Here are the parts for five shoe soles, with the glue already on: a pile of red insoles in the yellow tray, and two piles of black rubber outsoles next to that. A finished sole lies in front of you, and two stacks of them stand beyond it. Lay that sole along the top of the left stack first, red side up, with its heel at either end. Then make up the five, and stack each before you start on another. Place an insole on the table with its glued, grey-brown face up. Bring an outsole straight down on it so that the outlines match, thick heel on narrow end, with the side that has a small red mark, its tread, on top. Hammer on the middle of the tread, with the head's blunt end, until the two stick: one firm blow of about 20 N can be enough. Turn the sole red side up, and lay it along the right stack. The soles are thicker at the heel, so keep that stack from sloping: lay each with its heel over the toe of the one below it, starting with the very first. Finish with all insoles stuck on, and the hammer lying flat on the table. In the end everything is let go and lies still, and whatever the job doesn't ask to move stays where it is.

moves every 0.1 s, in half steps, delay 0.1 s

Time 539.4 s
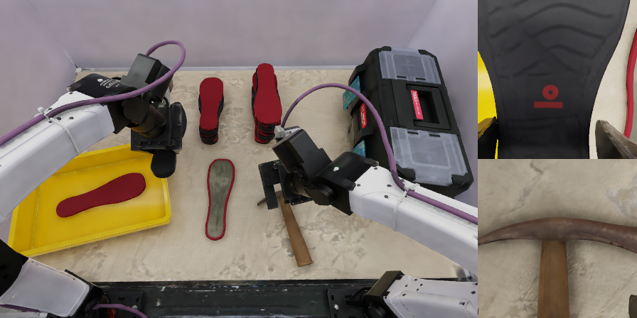C561 R528652306489589545597500525090 L455637328499591541600499504055

L530486447508496501490
L532490448509496499490
L532494452511494500490
L538504441510494502490
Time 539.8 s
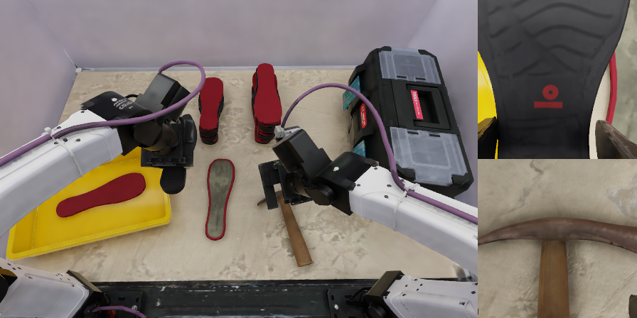C561 R528652306489589545597500525090 L461639318500592540600500501055

L532498458511496500490
L537500469514494497490
L537506473514494497490
L548516466516494497490
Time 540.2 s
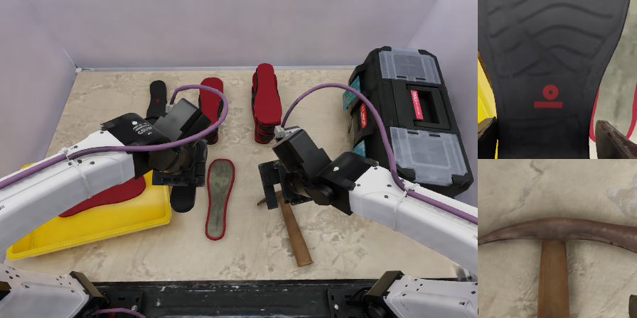C561 R528652306489589545597500525090 L468643310499592539600501498055

L560526464514498497490
L558532474515496495490
L549536488514494497490
L535532498513492498490
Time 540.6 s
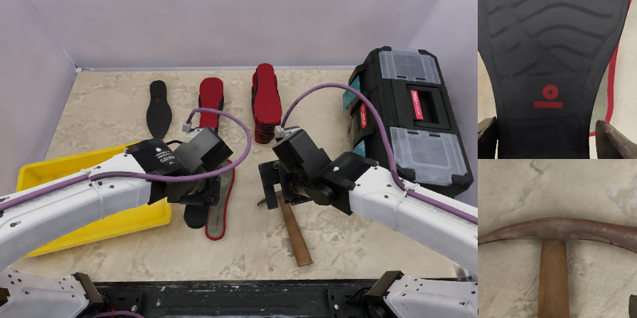C561 R528652306489589545597500525090 L477649302503591541600500494055

L529530502511494500490
L524524504511494498490
L519522505511494498490
L518520504511494500490
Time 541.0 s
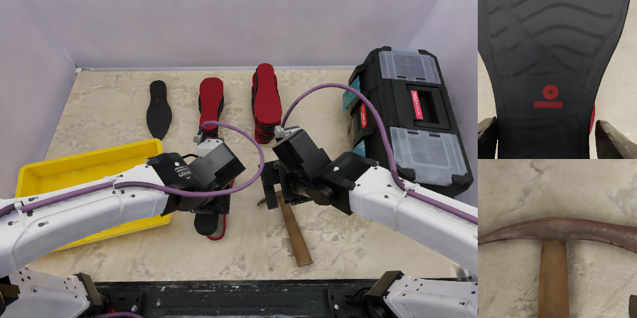C561 R528652306489589545597500525090 L481654300504590543600499494055

L513516505510494502490
L512512509510494502490
L507512509510494502490
L504514508508494501490
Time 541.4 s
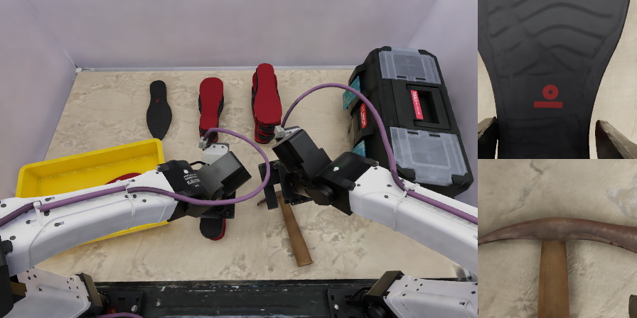C561 R528652306489589545597500525090 L483657299504590543600499494055

L502514507508496501490
L499510508508496503490
L501504509508496503490
L501500509508496503490
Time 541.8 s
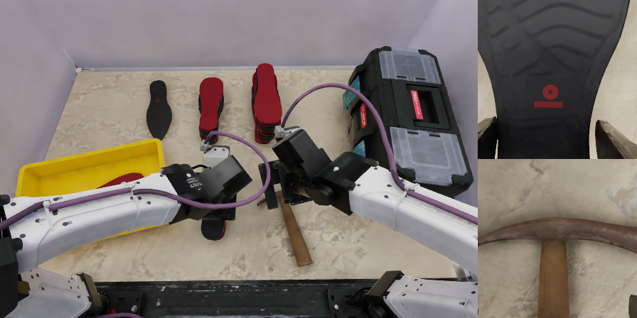C561 R528652306489589545597500525090 L484659299504590543600499494055

L499498508508496501490
L498496510508496501490
L498496510508496501490
L497494508508496503490
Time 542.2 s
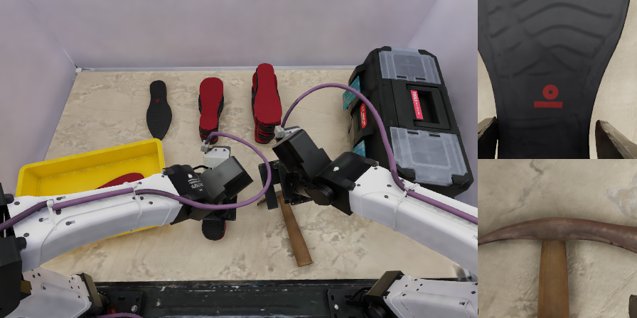C561 R528652306489589545597500525090 L484659300504589544600499494055

L498496506506496502490
L497496503
L497498501
hold
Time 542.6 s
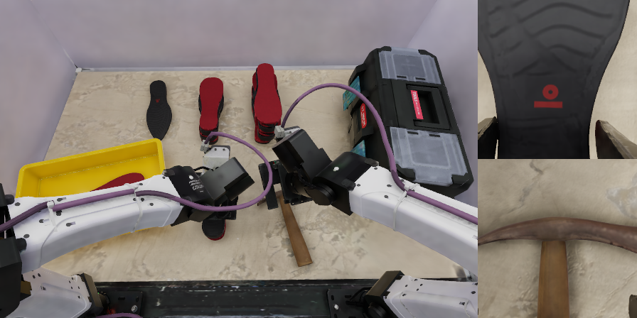C561 R528652306489589545597500525090 L484659300502588547600500496055

hold
hold
R500510500500500500475 L501502498
R500518500500500500475 L501506498
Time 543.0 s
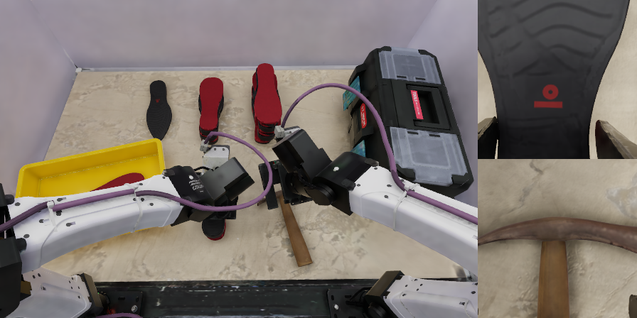C561 R528652306489589545597500525084 L484659300502588547600500496055

R499542502500500500481 L500516500
R496554505 L500522500
R492552510 L501526498
R488544515505502504500 L502526501
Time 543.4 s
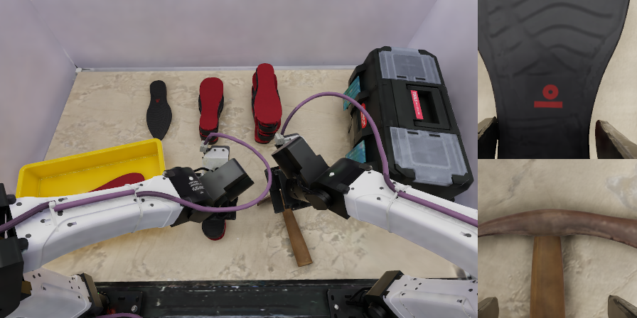C561 R530660304492590542597498525065 L483661300502588547600500496055

R484530520508502507500 L504522501
R484528522508502507500 L504520501
R486526516509502505500 L504518501
R488522517507502505500 L502516501
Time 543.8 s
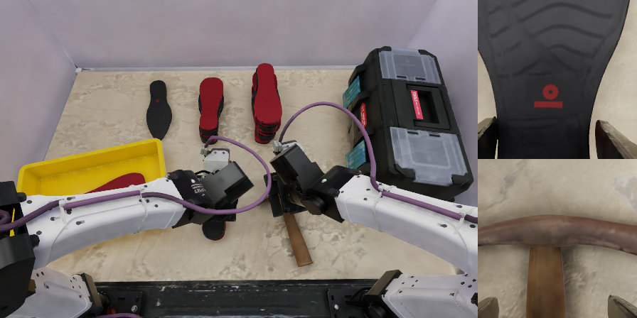C561 R530665305491590543597498525065 L483663300502588547600500496055

R488516515507502505500 L502516501
R488514515506502506500 L502516501
R487516512506502506500 L502516501
R490518511505502504500 L502516501
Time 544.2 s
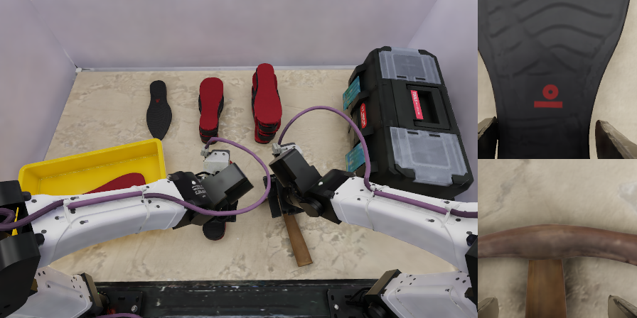C561 R530668305491589544597498524065 L484664300502588547600500496055

R490512511 L500512500
R490506511505502504500 L498512499
R490500511504502506500 L498510499
R490500509504502506500 L498508499
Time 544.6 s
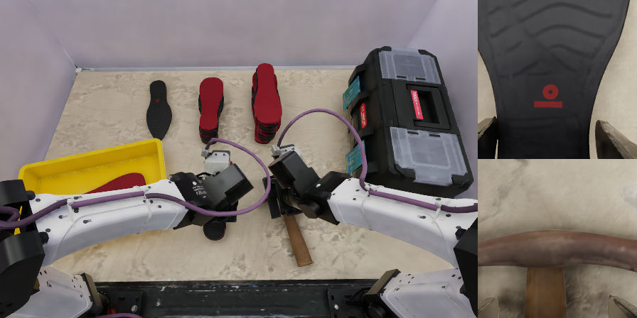C561 R530670306491589544597498524065 L484665300502588547600500496055

R491500507 L500508500
R491500507 L500508500
R492500505 L500508500
R494500504 L498506499
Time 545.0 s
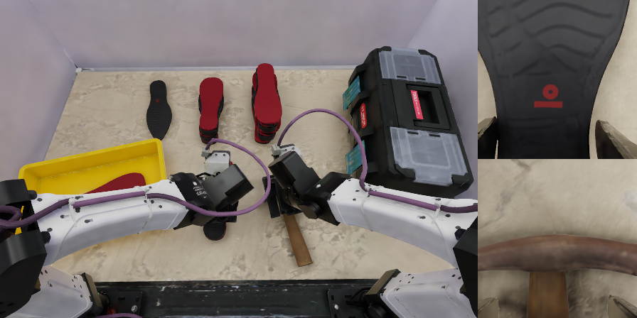C561 R529670307490589545597499524065 L484665300502588547600500496055

R496500501
hold
hold
hold
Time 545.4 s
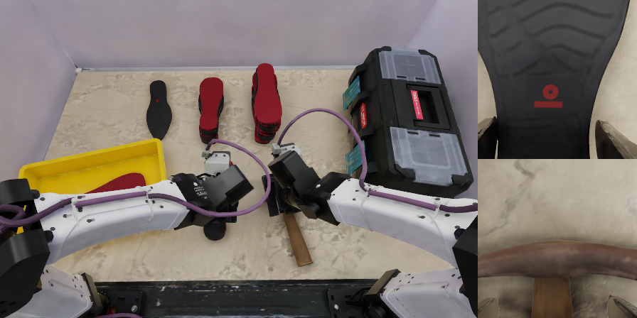C561 R528669307490588546597499523065 L484666300502588547600500496055

R501502498498498499460 L499500497498500499535
R501502498498498499460 L499500497498500499535
R501502498498498499460 L501500498498500499533
R499500497498498499473
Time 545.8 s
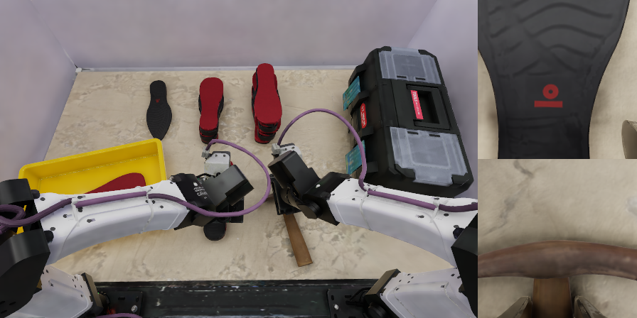C561 R528670307490588546597499523023 L484666300502588547600500496089

R499500497500498500477
R500500500500498500478
R500500500500498500478
hold
L501494498
L501490498
L501476498
L501462498
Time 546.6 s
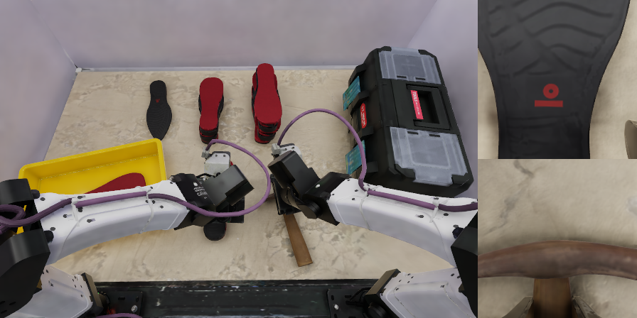C561 R528670307490588546597499523022 L483666300502588547600500496089

R498496499 L503442499
R501492498 L509420503
R501480498 L504408506507506492500
R499470497 L496406505510510491500
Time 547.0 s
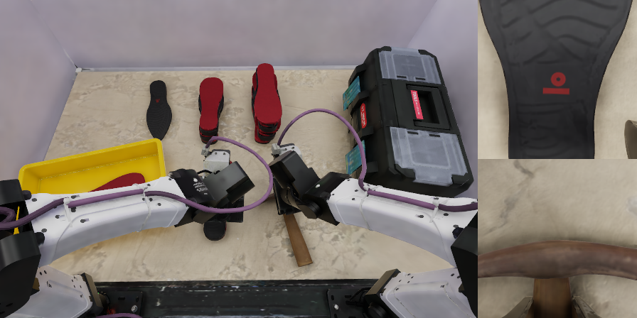C561 R528670307490588546597499523022 L484660300501589546600501496089

R498454499 L477416505515520488500
R496438501499500502490 L468424506517528487500
R483424507500500511490 L457434508522536487500
R468412518503498522490 L452444510527542484500
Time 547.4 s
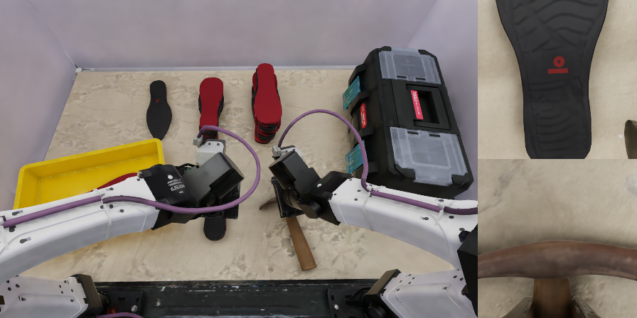C561 R530669303491591540597498524022 L479649300511585551599496487089

R447406528504498537490 L457446514530548481500
R436406530502498547490 L462444516533552480500
R427410527499496555490 L467438520535554479500
R419410524497494561490 L472438520535556479500
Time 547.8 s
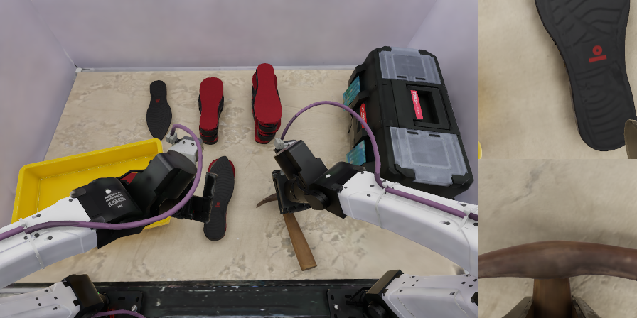C561 R526662303478591535596514525022 L469643301527577557594490468089

R415408525496494564490 L473440516535558479500
R407402528496496569490 L474440514537560479500
R401394532500496572490 L475440510538562477500
R396390535500496577490 L477438505538564477500
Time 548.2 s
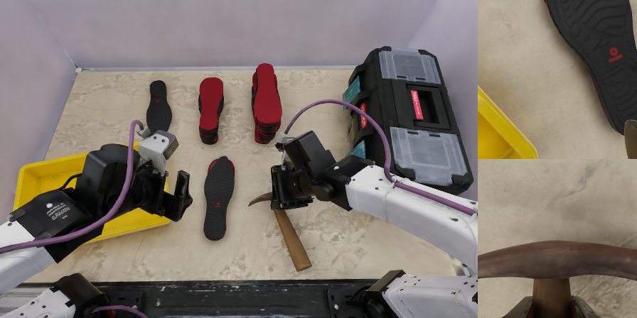C561 R519659302459588525590536523022 L460637304545566560586487450089

R393386536500494577490 L480438501540566478500
R393384536499494578490 L484436498540568476500
R392386533499494578490 L485438495540570476500
R395386532497492580490 L484438492540572476500
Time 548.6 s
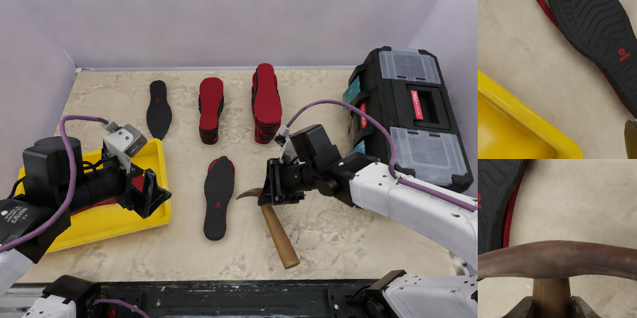C561 R510653303438576520578559520022 L451630307562552559573488433089

R396386529497492580490 L483436488540572476500
R402386524494490581490 L484430486542572477500
R407388517494490581490 L490424486543568475500
R411390512495488579490 L496428482540562476500
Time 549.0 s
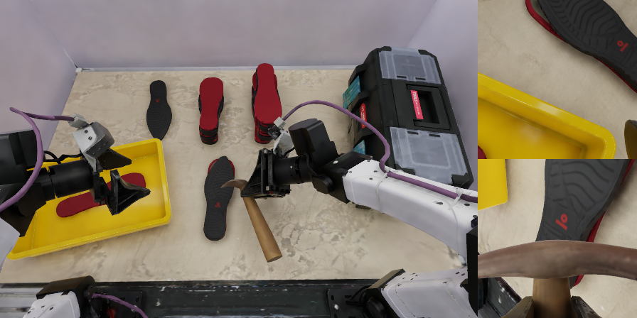C561 R499646305419557516559579515022 L444626309578540547555492417089

R431400509498488563490 L508444477531548479500
R436396507502488560490 L513454475524534481500
R442394507504488559490 L515460476519524481500
R444400503505486557490 L512458485517518483500
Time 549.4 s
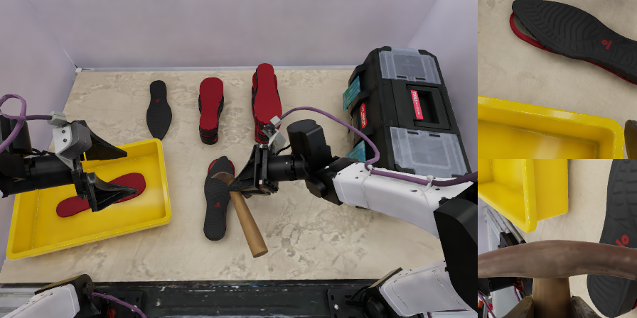C561 R493642307410541514542590509022 L443622307587533536538498408089

R452410498506486549490 L509462493514512484500
R458412493508486543490 L508466495511508487500
R462410493509486541490 L510466495509506486500
R464412493509486539490 L510466497507504488500
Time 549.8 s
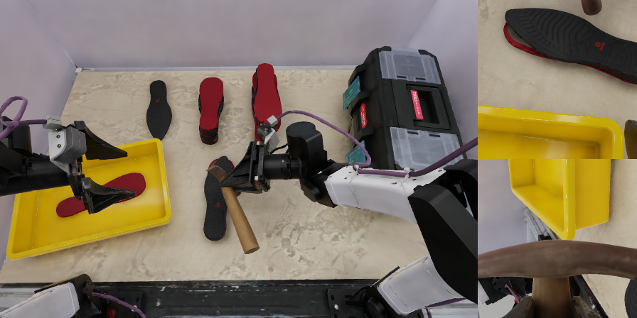C561 R489639308405529512530595505022 L443622306589531533534501406089

R464418493510486538490 L508466501507502488500
R471424492511488534490 L506472500505502487500
R473424492512488532490 L504480499503502491500
R476426491512488532490 L504488499503500492500
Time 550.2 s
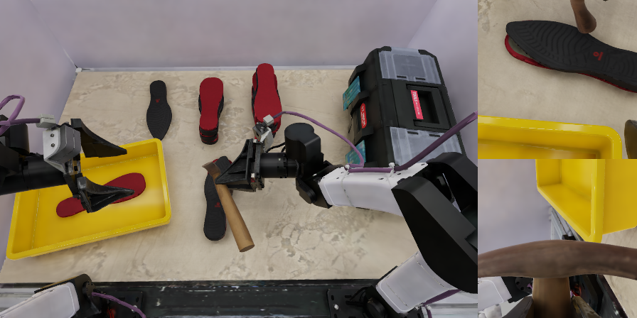C561 R486637308403522511522597503022 L443618306591527533534502406089

R477430492513490528490 L502494501
R482432491513490524490
R484436490514490520490
R488438493515492518490 L500504500
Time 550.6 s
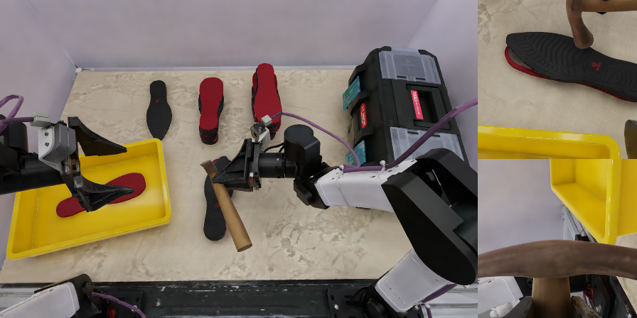C561 R485636308402518510518598502022 L444617306591524533533502406089

R488438493515492518490 L500504500
R488438493517492519490 L501506498
R488440493517492519490 L501506496
R490446498515494516490 L499506496
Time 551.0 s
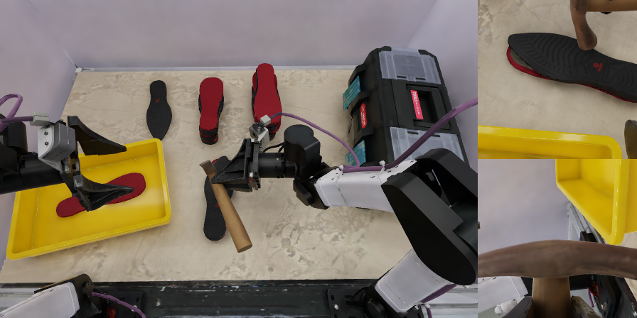C561 R484634307401515508515599503022 L444617306591524533534502406089

R492456504515496512490 L501506496
R495464509512500509490 L501506498
R497472509511502506490 L501506498
R498478510508504503490
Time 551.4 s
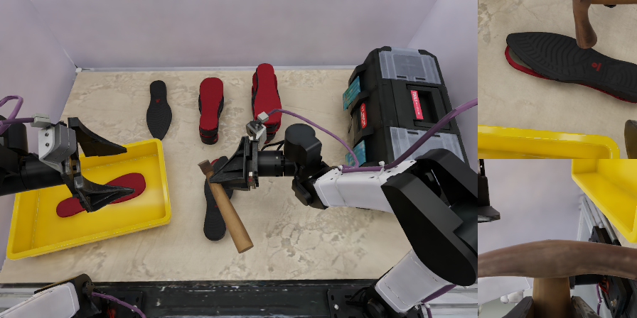C561 R483630306401510506511599507022 L444617306591524533534501406089

R500488506
R500498506
R500506506
R500512506
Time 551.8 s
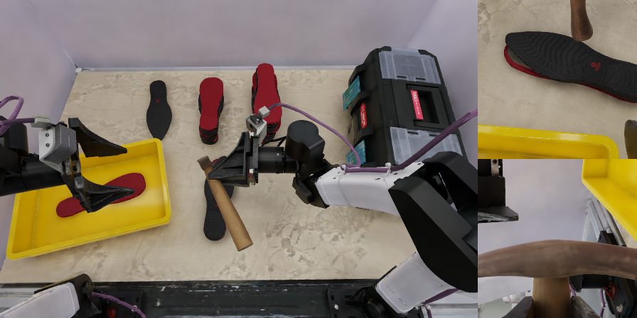C561 R483627306401508506509599510022 L444617306591524533534501406089

R500512506
R501512504
R501512503
R499510502
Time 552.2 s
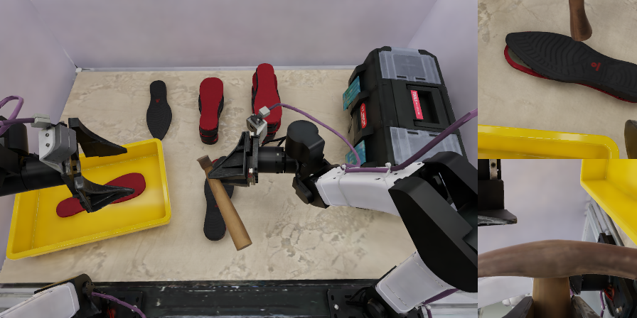C561 R483627307401509507510599509022 L444617306591524533534501406089

R500508500
R500506500
R500504500
hold
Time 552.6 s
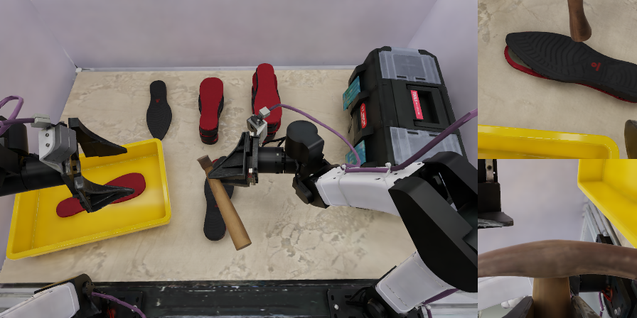C561 R483628307401510508510599509022 L444617306591524533534501406089

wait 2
R500532500500502500490
R502562501501504498490
R501592503499508496490
R505586498499508496490
R516586486499506496490
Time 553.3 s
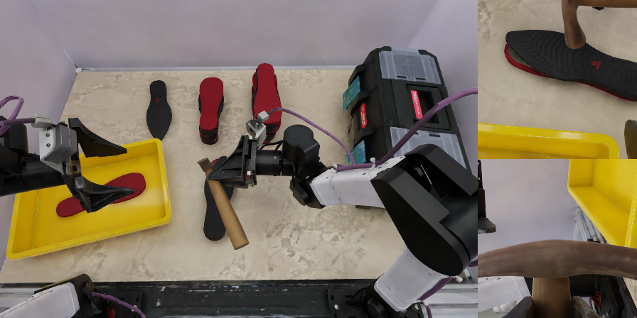C561 R483637309401512510513599507022 L444618306591525533534501406089

R521576478
R527582473507500505490
R526572475
R510514489
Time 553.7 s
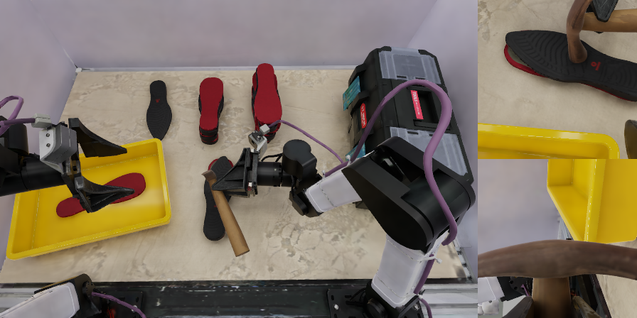C561 R484644306401507509509599514022 L444618306591525533534501406089

R493464502488504491490
R492418505483506488490
R495374507488504491490
R518394481495502496490
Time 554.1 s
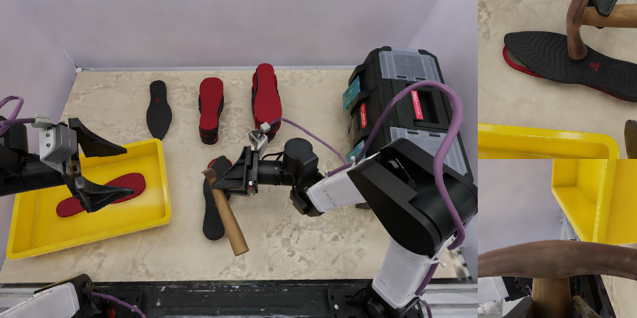C561 R483631308401509512510599513022 L444618306591525533534501406089

R539442457495500496490
R537534456488500491490
R529602466483500489490
R518630481483500489490
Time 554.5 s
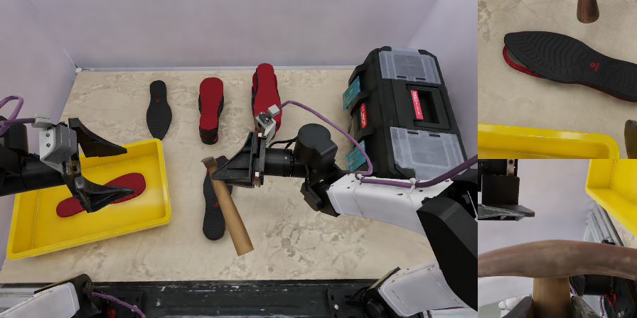C561 R486626303401509511510599513022 L444618306591525533534501406089

R512606490491500495490
R518584485
R526566482509500505490
R532572477510500508490
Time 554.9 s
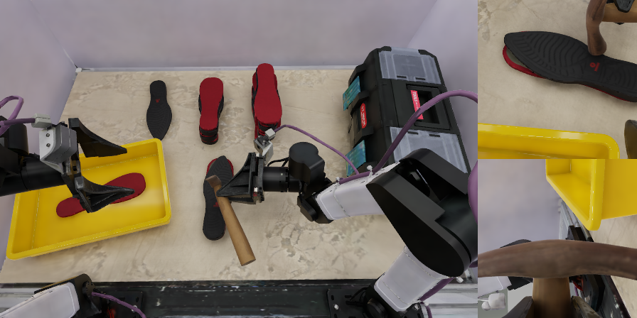C561 R487643302402514511515599506022 L444618306591525533534501406089

R532566477507500505490
R513514492
R495464509488506491490
R494418511483508488490
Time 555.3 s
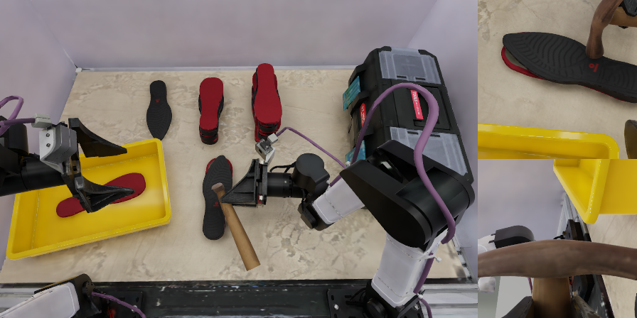C561 R489643301401507508509599514022 L444618306591525533534501406089

R496374511488506491490
R500402534493504495490
R505458557489502494490
R505522561483502489490
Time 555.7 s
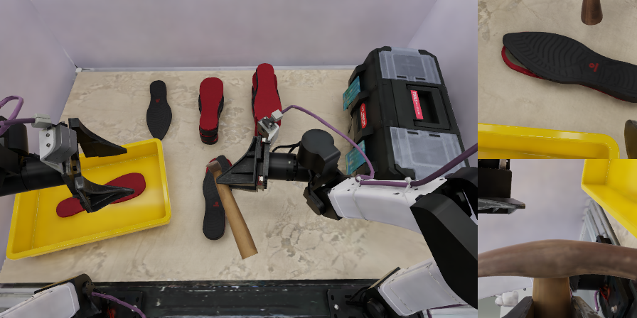C561 R487621305401505511507598519022 L444618306591525533534501406089

R510584542478502486490
R510606514483500489490
R506610496489496494490
R506586489
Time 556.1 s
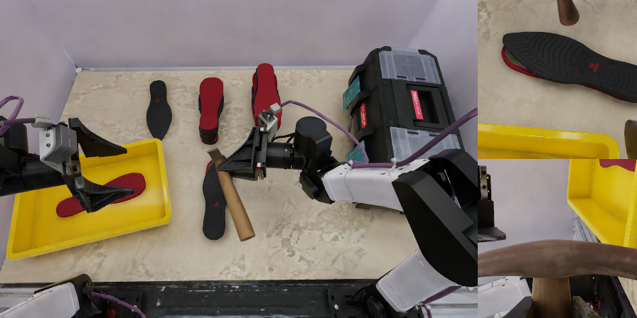C561 R487634313402513513514599508022 L444618306591525533534501406089

R518580479
R525574471505496504490
R533582467507496505490
R529572466505494504490
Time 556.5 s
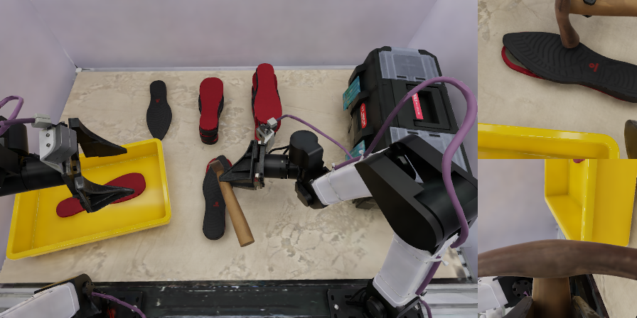C561 R488644311401511512512599510022 L444618306591525533534501406089

R512512483
R492464499489502494490
R490416503484504490490
R494372504488504493490
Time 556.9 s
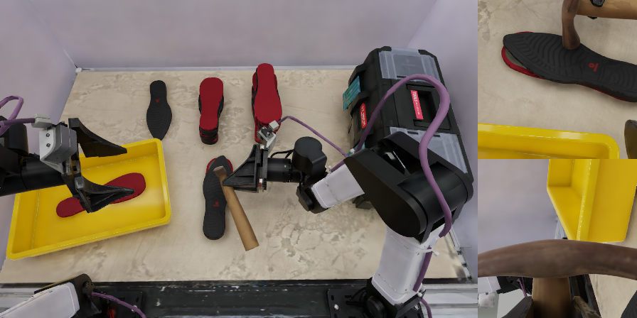C561 R489642311401510511511599511022 L444618306591525533534501406089

R498394499495502496490
R502446494492500497490
R503508492486500493490
R503540491481500489490
